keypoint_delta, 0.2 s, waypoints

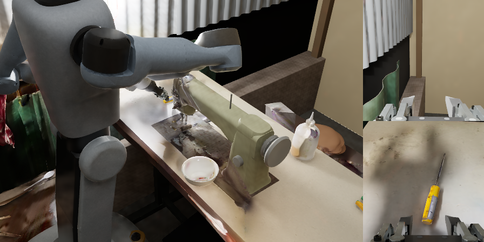R -68 869 1311, 35 75 56, 77 12 -63, 43. L -47 775 1500, 75 21 63, 65 0 -76, 42. Camera 909, 0 60 80, 100 0 0

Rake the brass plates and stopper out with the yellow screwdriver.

R501499501504501497497500503 L500499500502501497497501504
